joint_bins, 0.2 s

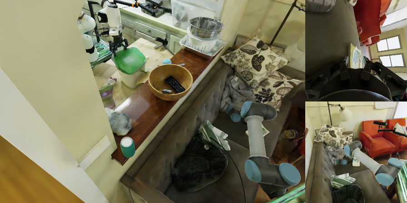R joints -213 -6 67 -122 -156 49, 499 -430 157, -66 -66 -36, -45 -3 89, 52. Camera -43 844 1726, 58 -24 -78, -38 -92 0

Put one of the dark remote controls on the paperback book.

130 128 124 136 129 132 156
